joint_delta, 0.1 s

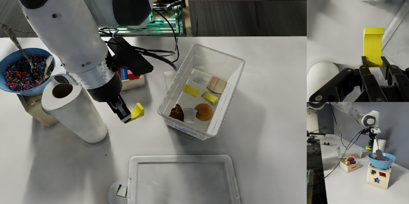R joints -15 22 15 -92 6 120 52, 695 20 182, 11 19 -98, 80 56 20, 26. Camera 918 110 670, -48 -2 -88, -1 100 -1

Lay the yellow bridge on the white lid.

R538589484619491480621474
